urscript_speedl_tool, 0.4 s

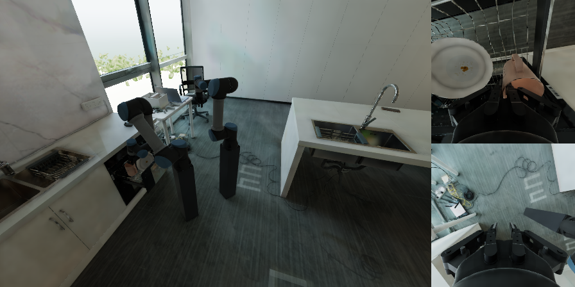R -163 689 1698, 4 100 4, 78 0 -63, 30. L -779 1065 1201, -26 96 14, -46 0 -89, 7. Camera 861, 0 57 82, 100 0 0

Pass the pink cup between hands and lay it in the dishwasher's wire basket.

speedl(in_tool([0.000, 0.000, 0.000, 0.00, 0.00, 0.00]), a=5) # right
rq_move(163) # right
speedl(in_tool([0.019, 0.000, 0.058, 0.00, 0.00, 0.00]), a=5) # left
rq_move(255) # left
